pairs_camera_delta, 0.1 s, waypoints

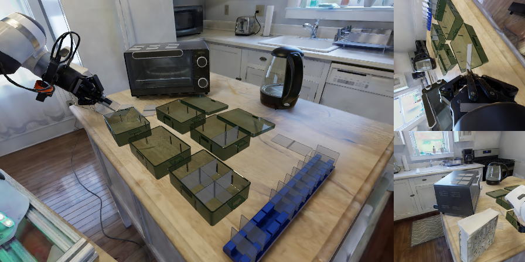R -315 -102 724, 79 51 33, -61 67 43, 2. Camera 384, -4 -84 -54

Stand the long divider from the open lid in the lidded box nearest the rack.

position x=+47 y=-5 z=-25 rotation rx=+1.0 ry=+0.8 rz=+8.4 grip=-2
